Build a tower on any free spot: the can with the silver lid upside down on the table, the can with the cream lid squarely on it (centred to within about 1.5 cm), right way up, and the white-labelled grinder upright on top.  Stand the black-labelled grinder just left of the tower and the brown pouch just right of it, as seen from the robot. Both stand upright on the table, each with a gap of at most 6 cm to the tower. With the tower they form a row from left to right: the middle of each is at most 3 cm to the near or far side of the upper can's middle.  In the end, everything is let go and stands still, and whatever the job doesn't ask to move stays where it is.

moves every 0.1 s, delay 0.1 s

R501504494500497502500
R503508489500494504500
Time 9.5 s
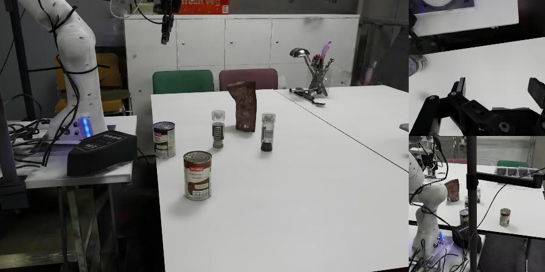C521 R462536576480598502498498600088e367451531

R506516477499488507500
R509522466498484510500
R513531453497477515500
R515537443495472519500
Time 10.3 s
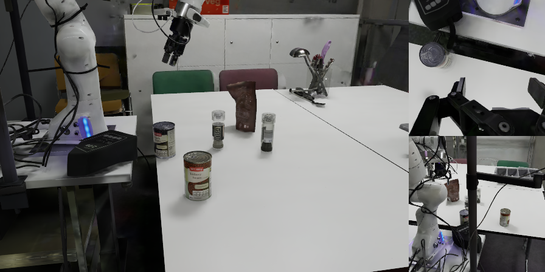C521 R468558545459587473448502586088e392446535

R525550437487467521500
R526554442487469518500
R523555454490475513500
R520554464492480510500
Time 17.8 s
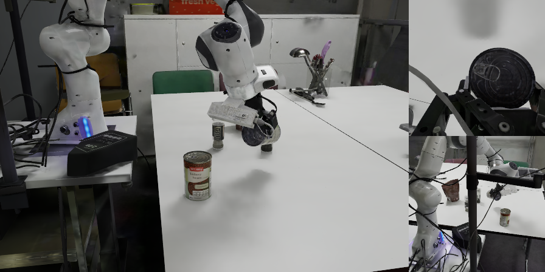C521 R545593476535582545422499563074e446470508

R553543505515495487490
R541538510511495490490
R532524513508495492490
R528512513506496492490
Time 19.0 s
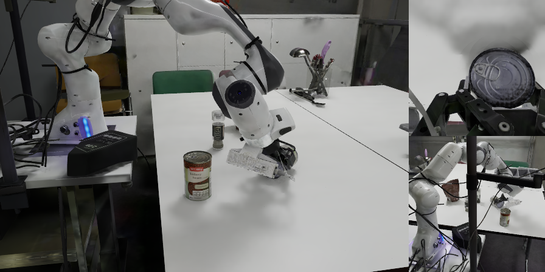C521 R555612474540575553421499561074e457488497

R515504513504497495490
R515504513504497495490
R514503513504497495514
R514502513504497495514
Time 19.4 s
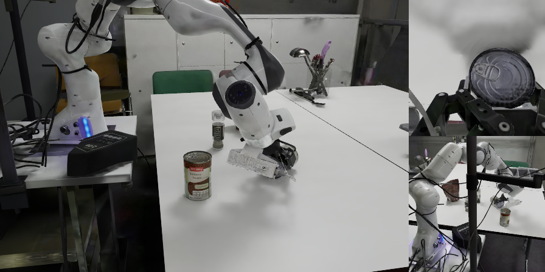C521 R555612474540575553421499561074e457489496

R514502513504497495514
R513501512504497496508
R511497509500497499500
R511493509496497502500
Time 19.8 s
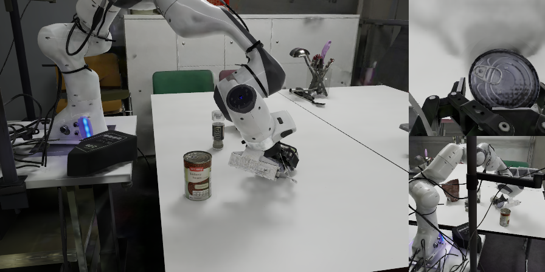C521 R557614476540574554420499560088e458490497

R511490510487498508500
R509489511479498515500
R509486513472499521500
R508482515467500524500
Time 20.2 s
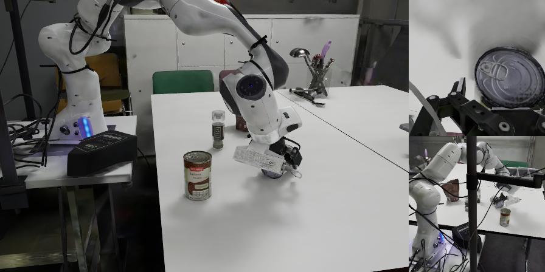C521 R559613476527588539419499558088e461488507

R507483514465500525500
R505486512464501524500
R504491508464501524500
R504495504464502524500
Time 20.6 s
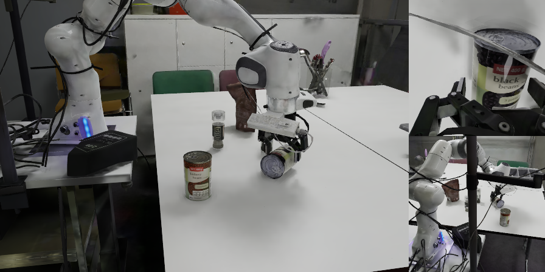C521 R560610480505599509418499557088e465487522

R505501502464502525500
R507506500463502526500
R509509499463502526500
R512511499462501525500
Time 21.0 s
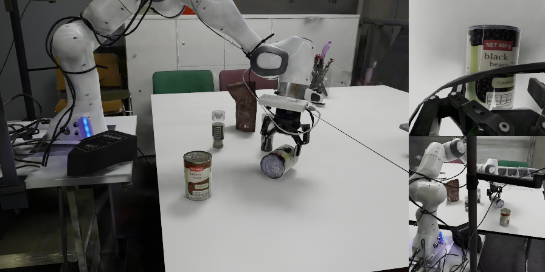C521 R558610482477593471419497558088e471499537

R513511499466501521500
R514511499470500518500
R513508499477500513500
R513504499482500509500
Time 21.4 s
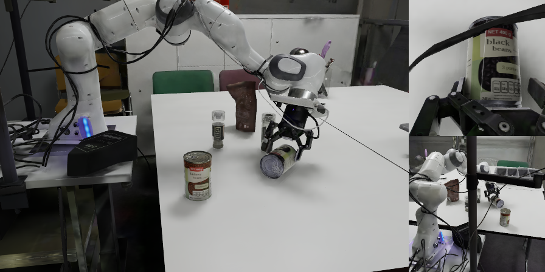C521 R559614482461576449419497558088e476518541

R511501499488501505500
R510497499493501502500
R508495500495501500500
R506493501497501499500
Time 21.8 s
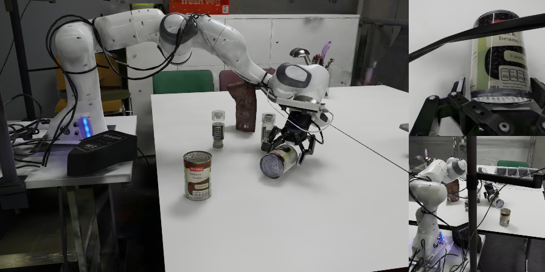C521 R561616481458572444419498558088e477529538

R504493503497501500500
R504493505
R506494505
R506496504
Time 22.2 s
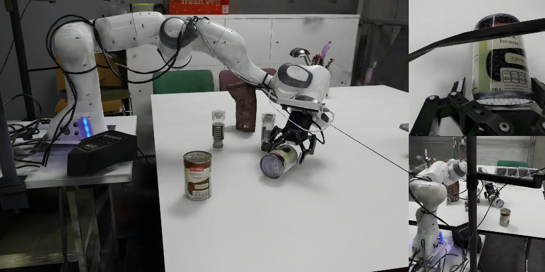C521 R561614481457570443419499559088e477531537

R504498502
hold
hold
hold
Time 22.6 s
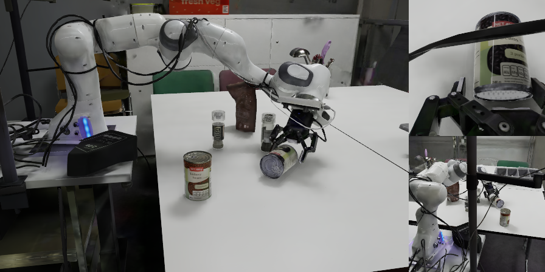C521 R562614482458570443419500559088e477532537

hold
hold
hold
hold
R499500501500500500460
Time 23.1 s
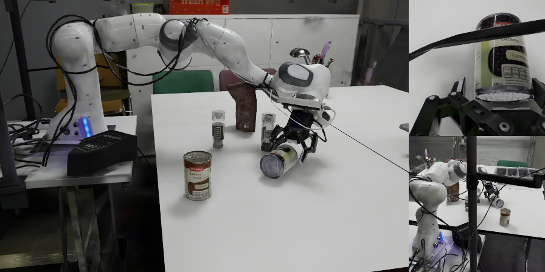C521 R562614482458570443419500559086e477532536

R499500501500500500460
R499500501500500500460
R499500501500500500460
R499500501500500500460
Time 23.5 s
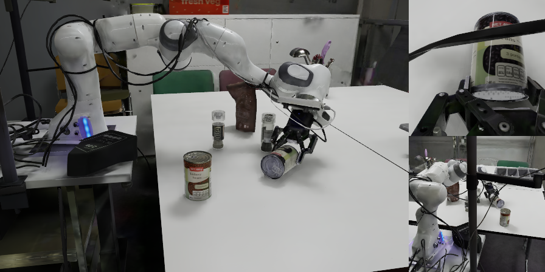C521 R562614482458570443419500559074e477532537

R499500501500500500460
hold
hold
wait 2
R500492500
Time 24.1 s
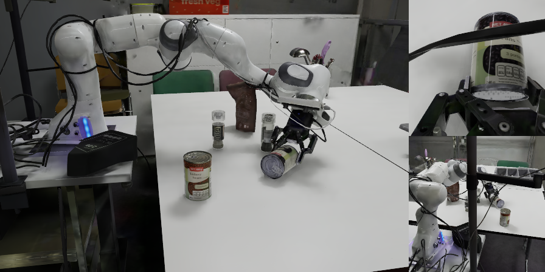C521 R562614482458570442419500558074e477532537

R500483500
R496470503505500497490
R492456505508499494490
R483449509514498491490
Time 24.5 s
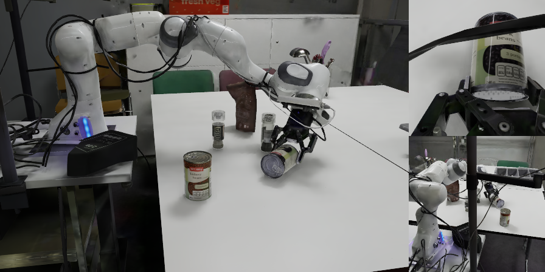C521 R563612482461572443418502558074e476524540

R477453511516498492490
R459456515523497491490
R441470517530496490490
R435475521535494486490
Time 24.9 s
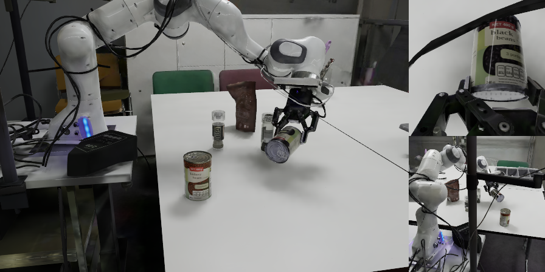C521 R565595486480587455416508553074e469496545

R422481524540493486490
R409491526542493487490
R403500527543492488490
R409499528542492486490
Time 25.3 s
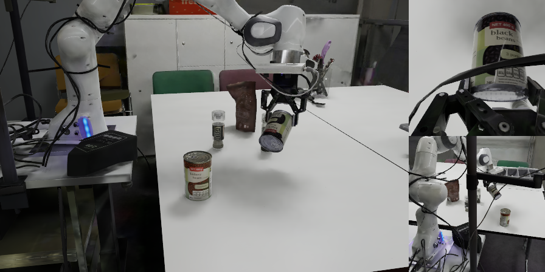C521 R547592492495600491414500551074e454471538

R428486529540491482490
R449469528538491478490
R462462525537491476490
R467462522537491475490
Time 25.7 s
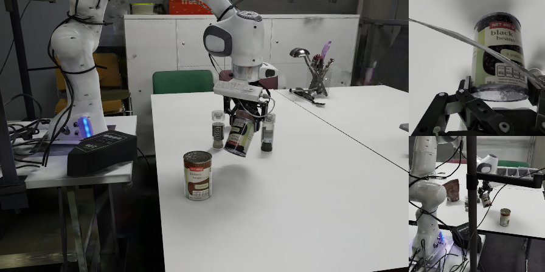C521 R528591501510595531411495545074e440459528

R470473520536492477490
R474484518534492479490
R485501512526494482490
R495514508519495485490
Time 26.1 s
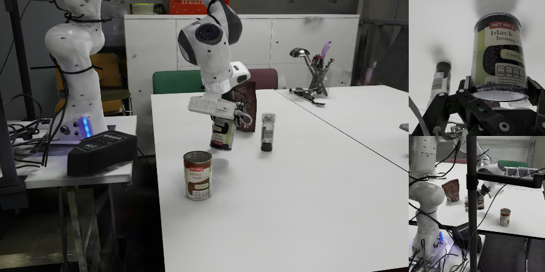C521 R516591507520579558408494539074e436457522

R507522502511497489490
R514525499507498491490
R519519496504498493490
R522512493503499493490
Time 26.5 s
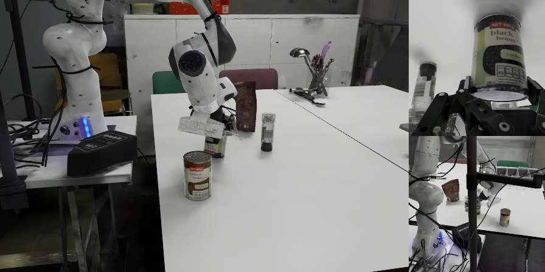C521 R512599510522573565407495537074e439460519

R522511490501499494490
R520513489501499494490
R519514489501499495490
R518515489500499496490
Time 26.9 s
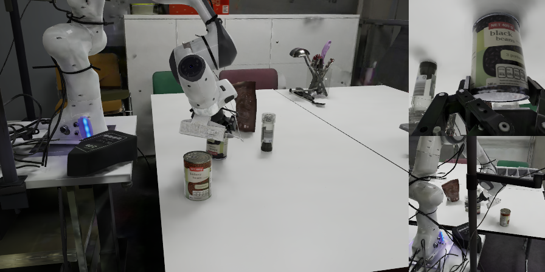C521 R513599510523572566407497537074e440461518

R518516489500499496490
R518517489500499496490
R517518489500499496490
R517520489500499496490
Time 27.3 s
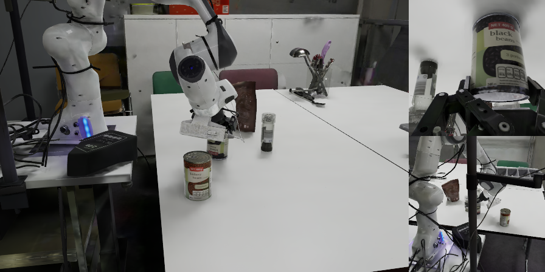C521 R514599510524571566407497537074e441461518

R516519489500499497490
R516519489499499497490
R516519489499499497490
R516519489499499497490
R516519489499499497490
R516519489
R516519489
R516519489
R516511489
R516502490
R516497491
R517492492
R517493492
R517493492
R517493491
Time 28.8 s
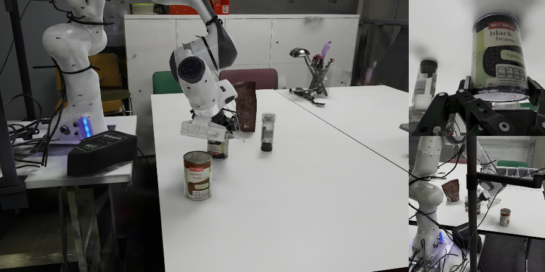C521 R514599511524571566407497536074e441461518

R516493490
R516493490
R515493490
R512495492
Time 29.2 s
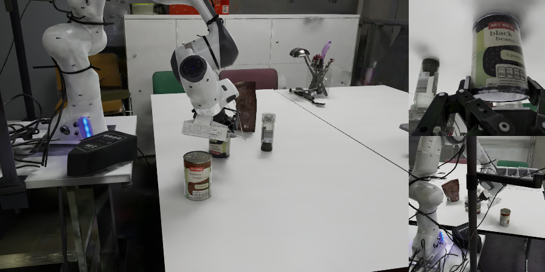C521 R517598509525571566407500536074e441461517

R507497494
R503499497
hold
hold
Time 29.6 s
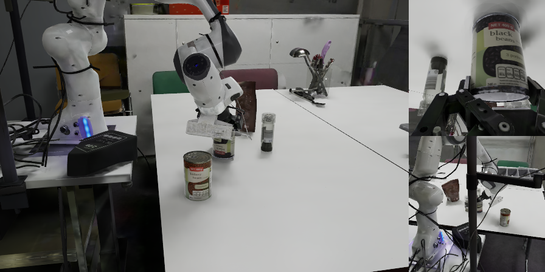C521 R518598508526571565407501536074e441462517

R498499502
R499498502
R499497502
R499497502
R499497502
R499498501
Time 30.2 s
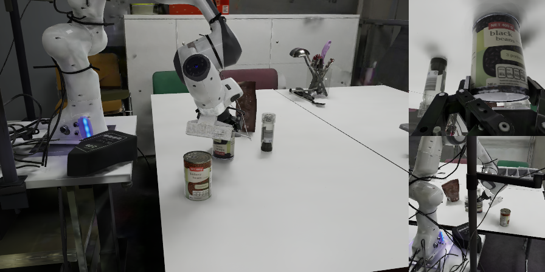C521 R518598508525571566407500536074e442462517

R499498501
R499498500
R499498500
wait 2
R500500500
R500501500
R500502500
R501503500
R501505500
R501506500
R501506500
R501507500
R500509500
R500511500
R500510500
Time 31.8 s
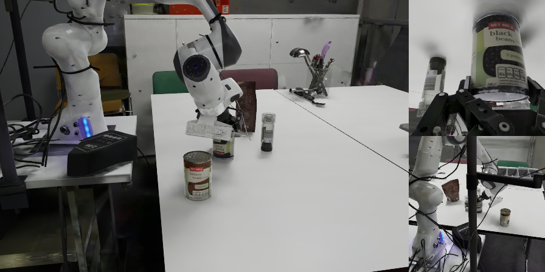C521 R518599508525571566407500536074e442462517

R500509500
R501508500
R502507500
R502507500
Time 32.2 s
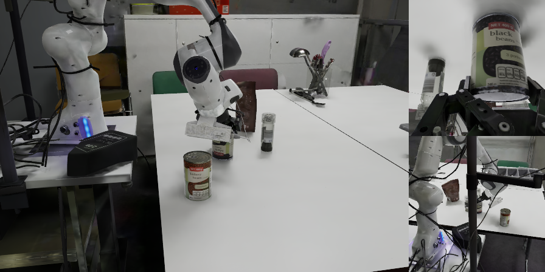C521 R517599508524571566407499536074e442462516

R502506500
R503505499
R503504499
R502504499
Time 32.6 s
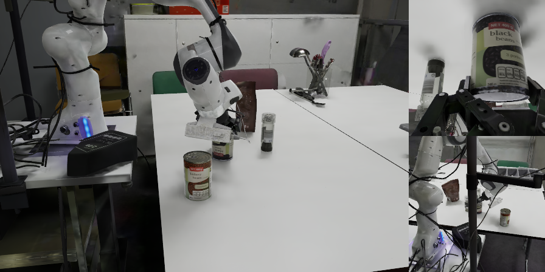C521 R518600509525570566407500536074e443463516

R501504499
R500504499
R500504499
R500504499
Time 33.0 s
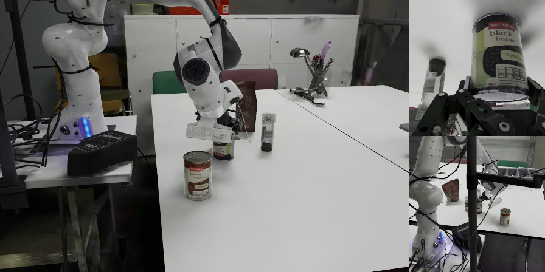C521 R518600509526570566407500536074e443463516

R500504499
R499503500500500501514
R499501500500500501514
R499501500500500501514
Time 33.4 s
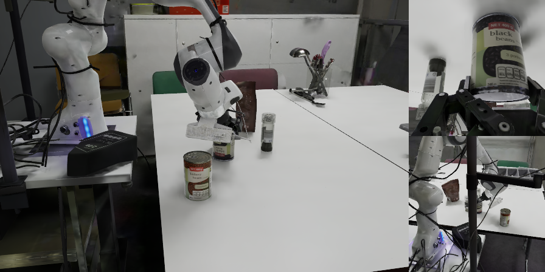C521 R518600509526570566407500536079e443463516

R499499500500500501508
R496488501
R493477501
R493455501
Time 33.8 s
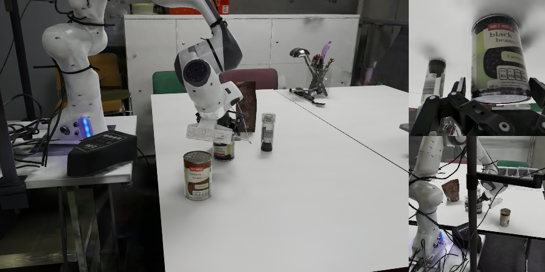C521 R519599508526570566406501535087e441462517

R492435502
R490414500499503502500
R488401500499505502500
R481406494498511504500
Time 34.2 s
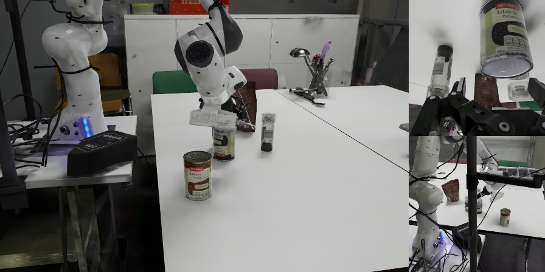C521 R522580505528572563407503538087e431456520

R476417490496517505500
R467441481493527509500
R462461472490535511500
R458485466488542514500
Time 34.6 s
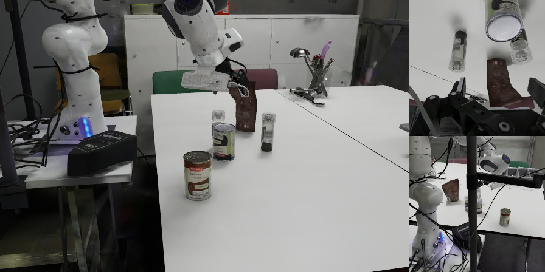C521 R519563496538579548420501560087e414448524

R456499463488546515500
R455511462489548517500
R457517462491549518500
R459520461493549519500
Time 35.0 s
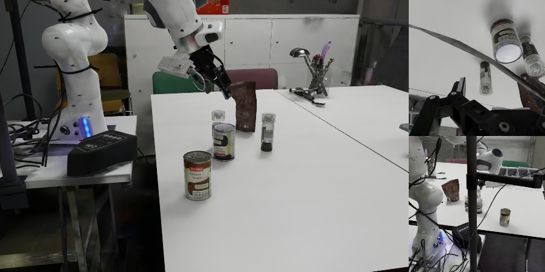C521 R510566483540589522451500587087e405446527

R462521459495549519500
R463521457497549519500
R465523455499550520500
R467525454501549520500
